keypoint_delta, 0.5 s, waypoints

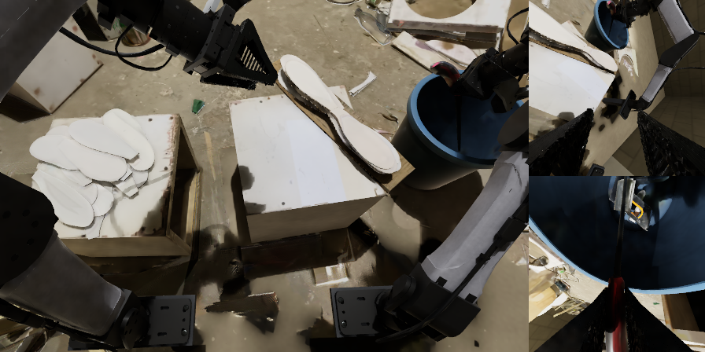R 491 523 467, -7 93 37, -61 25 -75, 22. L -4 295 275, 79 60 -10, 48 -72 -50, 60. Camera 545, 1 92 39, 100 -2 0

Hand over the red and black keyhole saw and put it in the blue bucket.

R521566495468511469496496501 L500500500498503502502497498
